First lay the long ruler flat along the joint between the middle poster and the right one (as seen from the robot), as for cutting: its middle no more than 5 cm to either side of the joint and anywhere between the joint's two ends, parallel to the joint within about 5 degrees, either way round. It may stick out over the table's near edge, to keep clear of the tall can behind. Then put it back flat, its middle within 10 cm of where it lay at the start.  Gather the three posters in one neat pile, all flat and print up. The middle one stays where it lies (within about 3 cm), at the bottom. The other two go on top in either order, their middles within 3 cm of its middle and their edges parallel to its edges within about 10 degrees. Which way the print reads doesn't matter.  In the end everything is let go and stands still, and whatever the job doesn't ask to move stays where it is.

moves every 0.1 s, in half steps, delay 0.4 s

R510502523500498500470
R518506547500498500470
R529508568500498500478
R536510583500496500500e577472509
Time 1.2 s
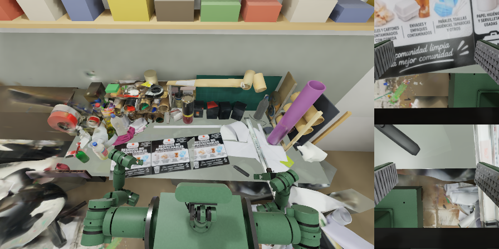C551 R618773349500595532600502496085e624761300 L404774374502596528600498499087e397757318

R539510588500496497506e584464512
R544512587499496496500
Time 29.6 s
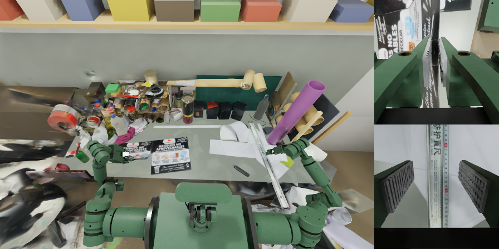C551 R649773394498595532600500507054e675720302 L402753376521594527512525404008e375741328

L490412573517500502493e471428522
L495416576517498502493
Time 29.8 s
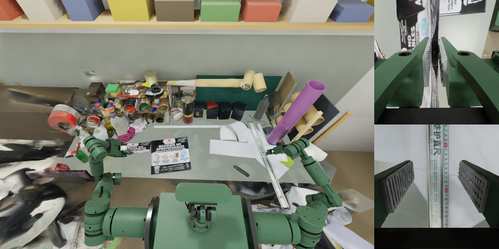C551 R649773394498595532600500507054e675720302 L401742383520592534512532406008e372733334

L505422576514500502493
L545450566508500501493
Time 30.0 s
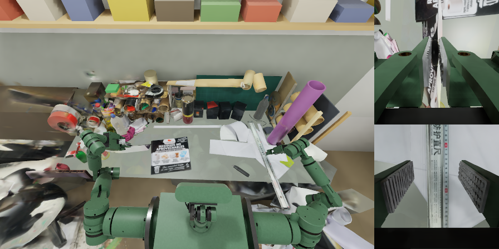C551 R649773394498595532600500507054e675720302 L400732391519590540511538408008e371725338

L585476559
L604492552
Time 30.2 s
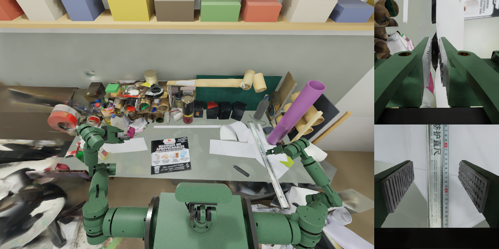C551 R649773394498595532600500507054e675720302 L399723399518587546511544411008e368717341

L609500545
L607502542
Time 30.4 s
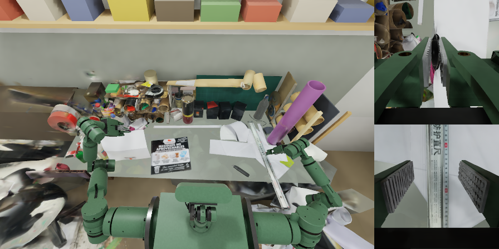C551 R649773394498595532600500507054e675720302 L402715407518585550511548413008e370711344

L605502543
L607502545
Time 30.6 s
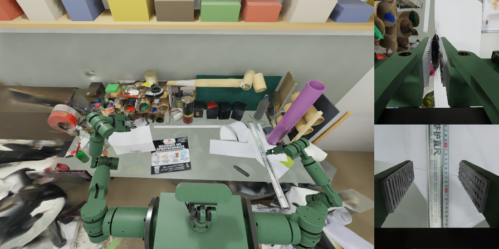C551 R649773394498595532600500507054e675720302 L412714413518585550512549414008e375708348

L609504545e587486519
L607502542e591486514
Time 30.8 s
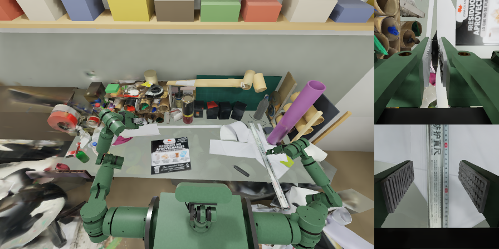C551 R649773394498595532600500507054e675720302 L423714418518585550512549414008e382706351

L609502541
L606512528
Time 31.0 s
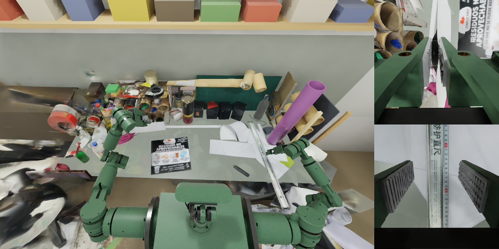C551 R649773394498595532600500507054e675720302 L435714423518585550512549414008e390704354

L601522511497500500493
L571542469489500498493
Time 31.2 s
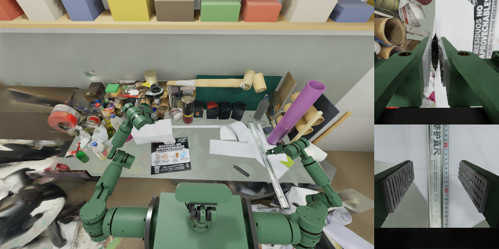C551 R649773394498595532600500507054e675720302 L447715429518585550512549414008e399702356

L538556431484500499493e543550487
L524564419483502498493e537566482
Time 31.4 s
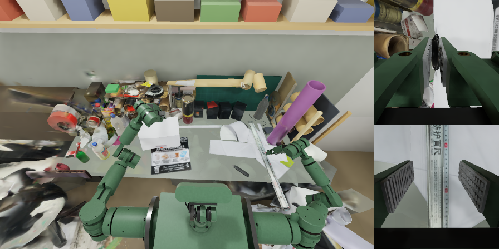C551 R649773394498595532600500507054e675720302 L459715433518585550512549414008e408699356

L518566411482502496493
L512564413483500498493
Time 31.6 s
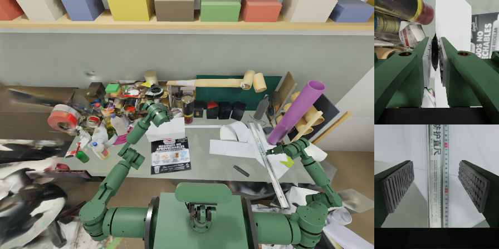C551 R649773394498595532600500507054e675720302 L468719432518586548512547412008e414699356

L514564412483500498493
L514566416485500496493
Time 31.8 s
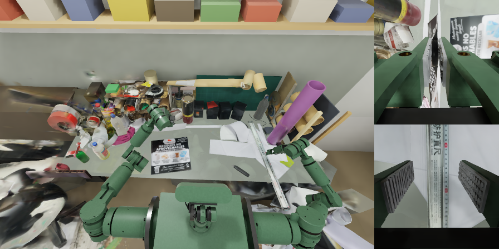C551 R649773394498595532600500507054e675720302 L472725424518588543512541410008e418704355

L513570418485500496493
L511576422483500498493
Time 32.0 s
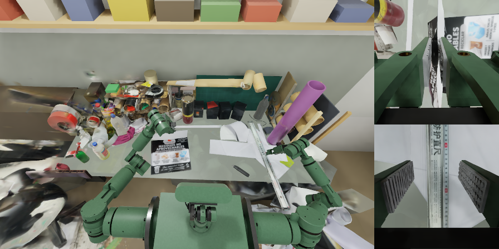C551 R649773394498595532600500507054e675720302 L473732414519591537512535407008e420711353

L510580427483500498493
L510586430483500498493
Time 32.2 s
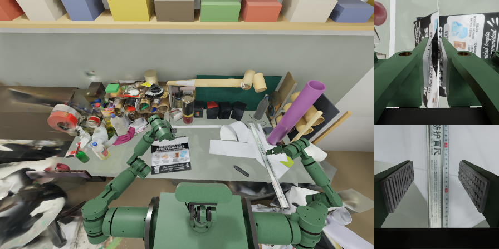C551 R649773394498595532600500507054e675720302 L475739405520593531512529405008e422718350

L511588434483500498493
L508588444484500499493
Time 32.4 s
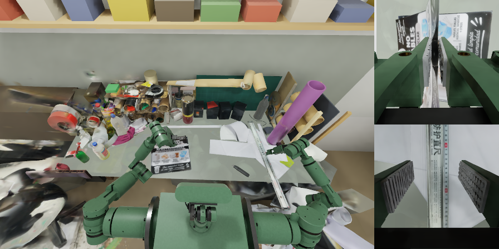C551 R649773394498595532600500507054e675720302 L476747396521594526513523404008e422725347

L505588451486500498493
L503586460489500498493
